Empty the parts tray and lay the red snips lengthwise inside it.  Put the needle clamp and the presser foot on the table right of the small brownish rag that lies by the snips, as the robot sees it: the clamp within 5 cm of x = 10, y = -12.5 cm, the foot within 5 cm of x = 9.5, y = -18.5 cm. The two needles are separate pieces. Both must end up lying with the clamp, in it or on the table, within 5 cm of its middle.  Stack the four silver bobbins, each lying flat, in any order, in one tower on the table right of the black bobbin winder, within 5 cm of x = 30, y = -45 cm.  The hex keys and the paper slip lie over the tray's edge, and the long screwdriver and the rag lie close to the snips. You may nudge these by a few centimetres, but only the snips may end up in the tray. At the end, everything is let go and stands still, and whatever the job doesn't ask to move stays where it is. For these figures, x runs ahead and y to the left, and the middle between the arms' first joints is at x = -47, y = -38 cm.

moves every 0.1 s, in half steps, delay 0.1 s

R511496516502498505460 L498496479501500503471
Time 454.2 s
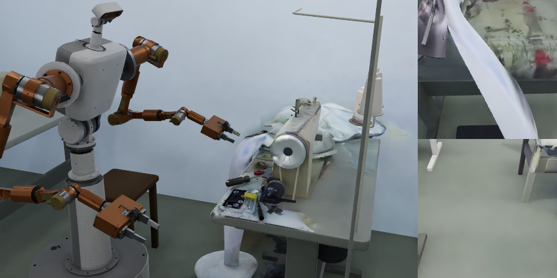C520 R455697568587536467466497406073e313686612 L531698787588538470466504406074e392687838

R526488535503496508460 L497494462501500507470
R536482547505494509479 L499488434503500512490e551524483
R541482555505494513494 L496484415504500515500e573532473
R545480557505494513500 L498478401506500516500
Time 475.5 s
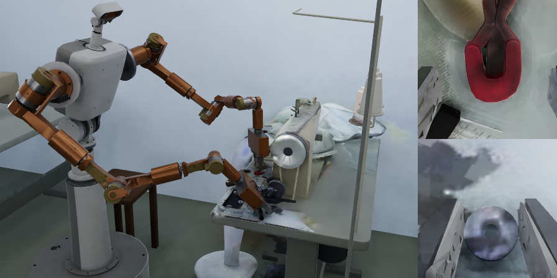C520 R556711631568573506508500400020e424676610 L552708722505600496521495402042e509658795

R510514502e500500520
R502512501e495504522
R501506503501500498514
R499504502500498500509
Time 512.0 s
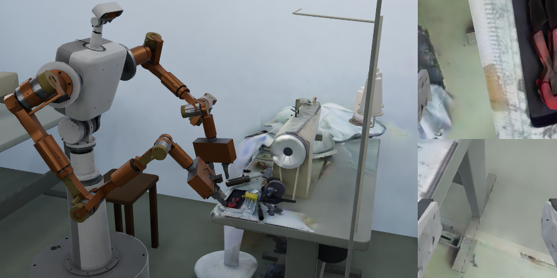C520 R513689610567574500500500400039e400690612 L509695675523597505581484444050e497644752

L479470543506518496500e500524520
L483482528503512497500
L494492513503506499500
hold
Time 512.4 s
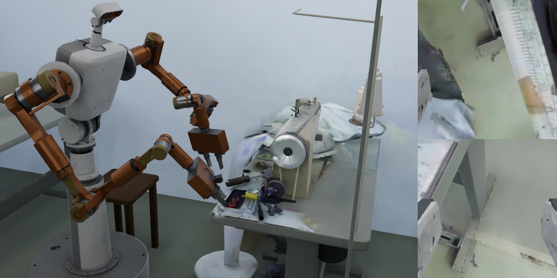C520 R513689610567574500500500400039e400690612 L505690682525597506575485436050e498647756

hold
hold
hold
hold
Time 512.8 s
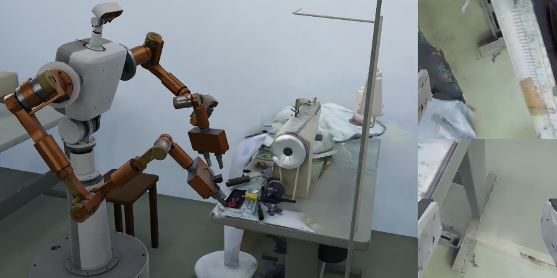C520 R513689610567574500500500400039e400690612 L506690682525597507575485436050e498647756

hold
hold
hold
hold
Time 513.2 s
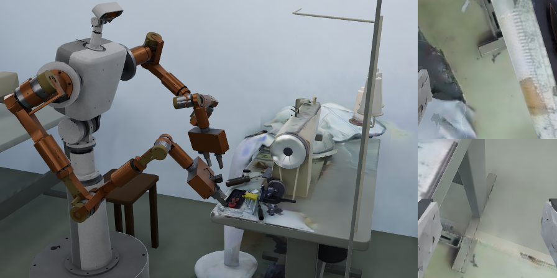C520 R513689610567574500500500400039e400690612 L505690682525597507575485436050e498647756

hold
hold
hold
hold
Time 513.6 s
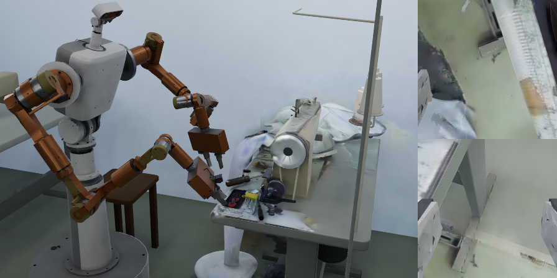C520 R513689610567574500500500400039e400690612 L505690682525597507575485436050e498647756

done
